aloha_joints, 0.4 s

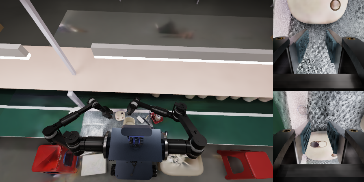R joints -22 105 -51 -101 -67 -33, 382 96 44, -5 29 -96, -99 -13 1, 28. L joints 22 22 -109 95 -62 -141, 341 262 45, 5 -25 -97, -98 -20 0, 29. Camera -90 9 1422, 48 0 -88, 3 -100 2
[0.382, 0.378, -1.899, 1.653, -1.075, -2.454, 0.34, -0.388, 1.824, -0.895, -1.761, -1.163, -0.574, 0.34]

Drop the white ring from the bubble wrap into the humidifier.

[0.382, 0.378, -1.899, 1.653, -1.075, -2.454, 0.35, -0.418, 1.899, -0.793, -1.905, -1.156, -0.198, 0.35]
